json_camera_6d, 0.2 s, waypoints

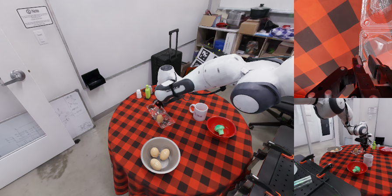R 104 63 1052, -1 68 74, -88 34 -32, 18. Camera 760, -7 -78 -63
{"arm": {"position": [0.104, 0.063, 1.052], "rotation": [0.467, 0.653, -0.596, -0.884, 0.341, -0.319], "gripper": 0.018}}

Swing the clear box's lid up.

{"arm": {"position": [0.104, 0.062, 1.049], "rotation": [0.467, 0.672, -0.575, -0.884, 0.342, -0.319], "gripper": 0.000}}
